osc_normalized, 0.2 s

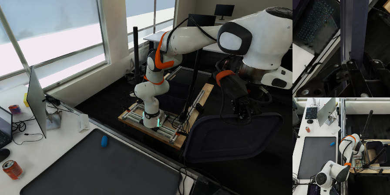R -241 -543 564, 8 -2 -100, 74 67 5, 20. Camera -782 -523 951, 66 48 -58, 59 -81 0

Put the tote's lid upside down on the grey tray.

[-0.021, 0.047, -0.016, -0.008, 0.014, -0.042, 1.00]
